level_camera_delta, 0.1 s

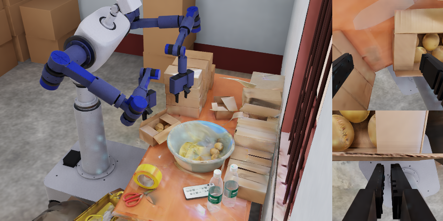R -119 1175 1645, 0 100 0, -71 0 -71, 6. L 83 1080 1701, 0 100 0, -72 0 -69, 61. Camera 1293, 0 56 83, 100 0 0

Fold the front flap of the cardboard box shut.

R508506492500500500499 L500500500500500500501
